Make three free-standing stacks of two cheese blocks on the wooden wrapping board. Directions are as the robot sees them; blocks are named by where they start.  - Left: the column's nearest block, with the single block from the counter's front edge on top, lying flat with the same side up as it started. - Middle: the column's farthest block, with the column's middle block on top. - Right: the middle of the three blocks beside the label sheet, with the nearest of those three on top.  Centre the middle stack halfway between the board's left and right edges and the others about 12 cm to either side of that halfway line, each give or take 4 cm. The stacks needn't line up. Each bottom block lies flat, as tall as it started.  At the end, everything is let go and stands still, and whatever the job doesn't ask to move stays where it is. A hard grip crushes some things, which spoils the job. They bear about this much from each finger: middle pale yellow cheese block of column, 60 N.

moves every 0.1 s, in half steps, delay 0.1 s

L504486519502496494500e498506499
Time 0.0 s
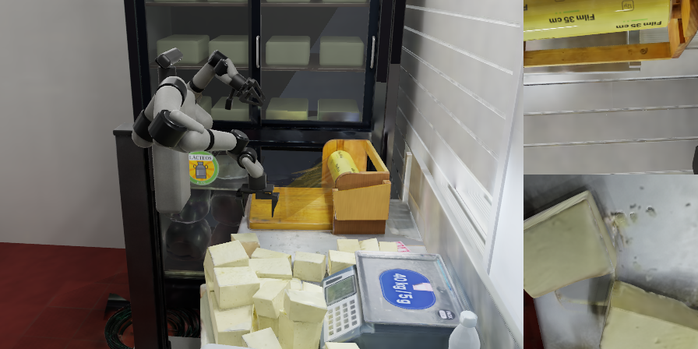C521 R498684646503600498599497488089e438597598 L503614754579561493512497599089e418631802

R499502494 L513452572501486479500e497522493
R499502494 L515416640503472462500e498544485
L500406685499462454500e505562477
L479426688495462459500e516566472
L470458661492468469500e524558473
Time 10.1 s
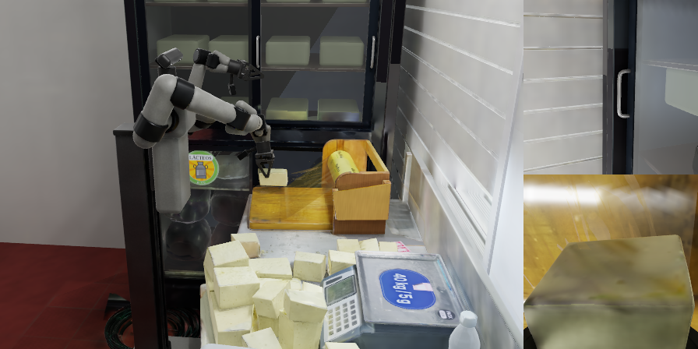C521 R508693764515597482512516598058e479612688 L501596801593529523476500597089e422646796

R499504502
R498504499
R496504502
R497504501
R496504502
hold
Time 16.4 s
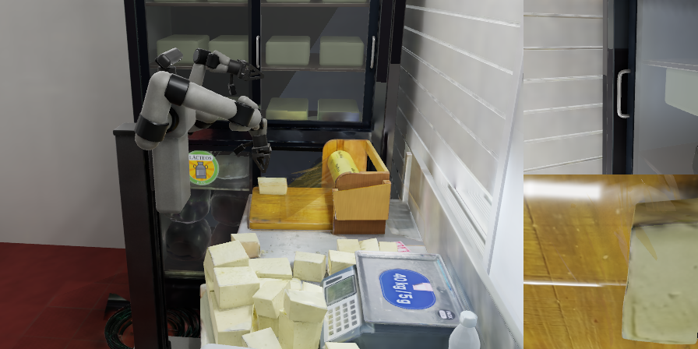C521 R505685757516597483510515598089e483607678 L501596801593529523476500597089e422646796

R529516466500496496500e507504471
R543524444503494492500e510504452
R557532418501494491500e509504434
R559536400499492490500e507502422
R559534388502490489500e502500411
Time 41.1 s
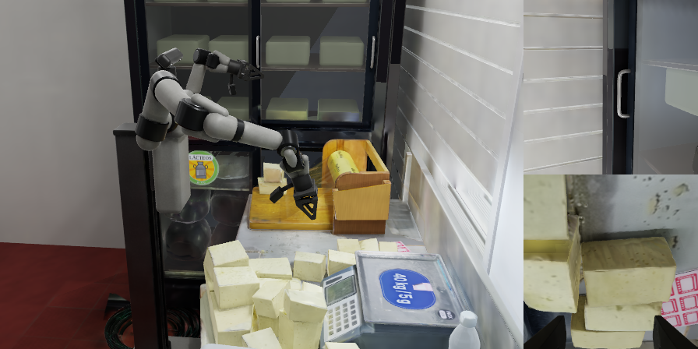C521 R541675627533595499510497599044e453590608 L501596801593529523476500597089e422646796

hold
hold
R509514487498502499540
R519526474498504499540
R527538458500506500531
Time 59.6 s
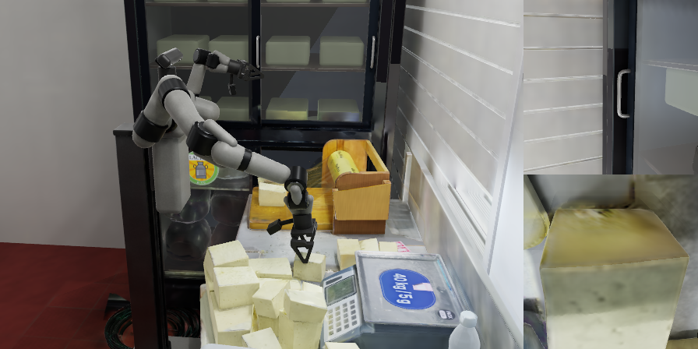C521 R535703611513599497520500598089e461608609 L501596801593529523476500597089e422646796

R507528500
R508524498
R508522498
R507512500501500498494
R506504502501500498494
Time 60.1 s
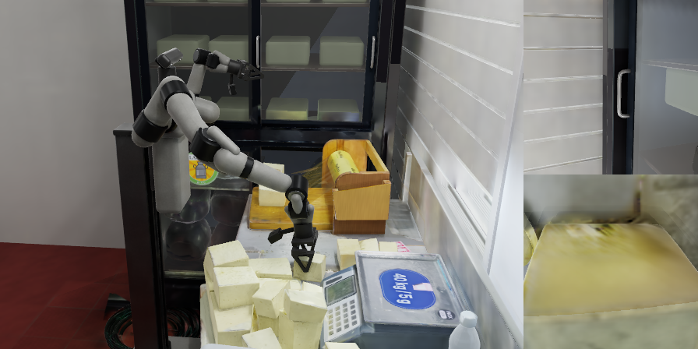C521 R536709611513599498519500598088e463612611 L501596801593529523476500597089e422646796

R506498499501502498489
R504498498499502497489
R504498498498502499489
R505500496498502499489
R504498498500500500489
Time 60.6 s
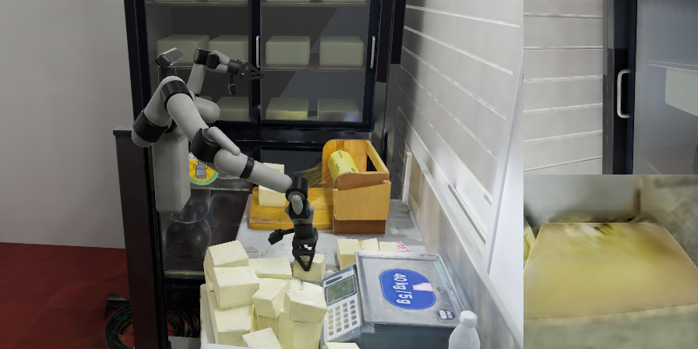C521 R536710611514599498520500598069e463613611 L501596801593529523476500597089e422646796

R503498499500500500489
R502500501500500500489
R500500500500500500494
R502500501500500500494
R500482500500500500494
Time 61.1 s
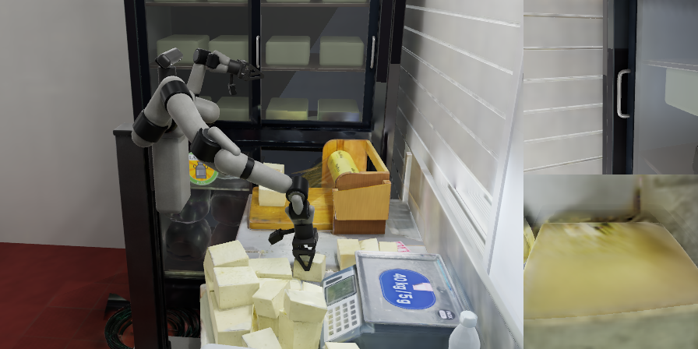C521 R536710611514599498520499598066e463612611 L501596801593529523476500597089e422646796

R499466502500500500505
R492436509
R485410509
R474412514
R463428521499500497500
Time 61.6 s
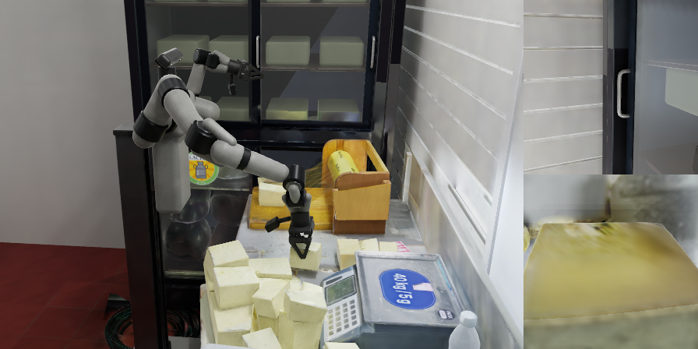C521 R533699616513599499519499598066e459606608 L501596801593529523476500597089e422646796

R475462513
R494482494
R506490487
R506490490
R508490491
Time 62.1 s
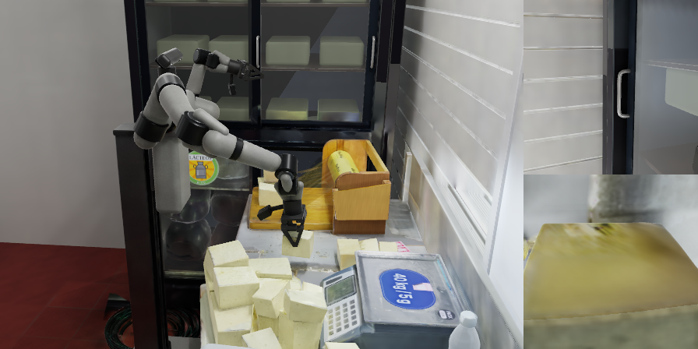C521 R527694620512599500518497598066e454599605 L501596801593529523476500597089e422646796

R506490490
R507490493
R505494496
hold
hold
hold
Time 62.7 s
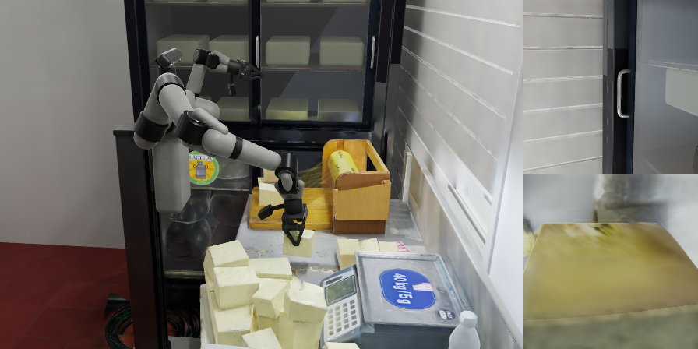C521 R528693619513599500519498598066e454599606 L501596801593529523476500597089e422646796

R508500517e507502504
R531502567503496495500e524508515
R555500640509492489500e544514531
R565496725515488488500e566522549
R552488778517488492500e576526567
R523480802517488496500e580524582
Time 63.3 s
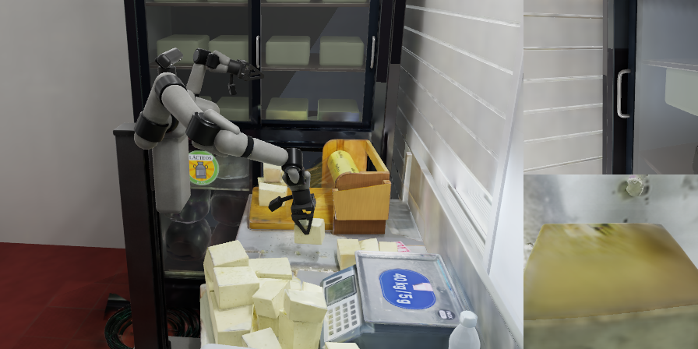C521 R539692646520598502518494598066e462601613 L501596801593529523476500597089e422646796

R481474804514490504500e576518596
R438468793510490511500e569514604
R403466763506490516500e558508606
R379466722501488520500e544504602
R377472670494488520500e533502590
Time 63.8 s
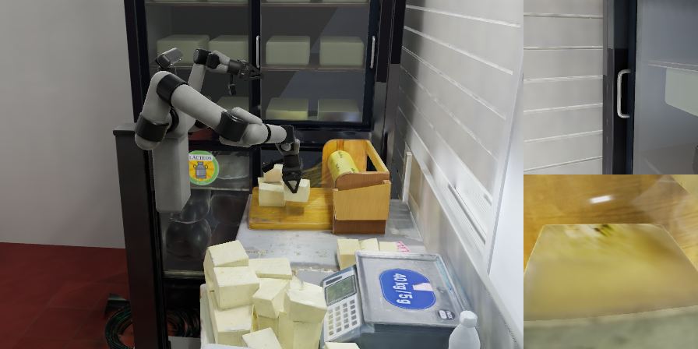C521 R529685714513599511515487598066e479605635 L501596801593529523476500597089e422646796

R395480620495490516500e521500571
R429488571496494510500e511500543
R467498526497496505500e504500517
R490502505
R494504501
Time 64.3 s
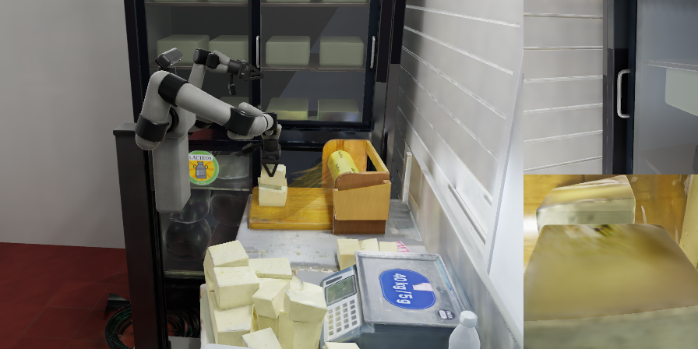C521 R511680737504600508510491599065e483605648 L501596801593529523476500597089e422646796

R492504502
R492504502
R493504500
R494502501
hold
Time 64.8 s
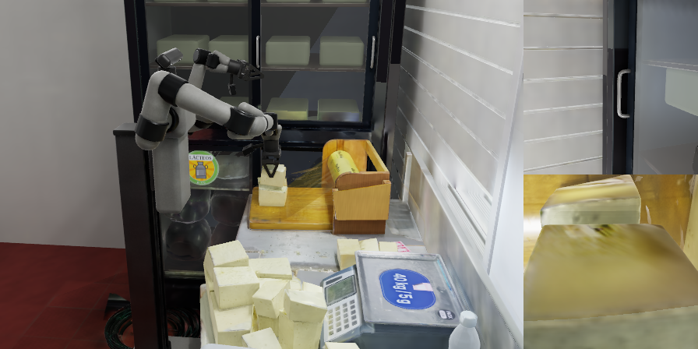C521 R511681736504600507510492599065e483605648 L501596801593529523476500597089e422646796

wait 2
R499506502
R500510500
R500512500
R499510502
R497508505
R501508506
R501508506
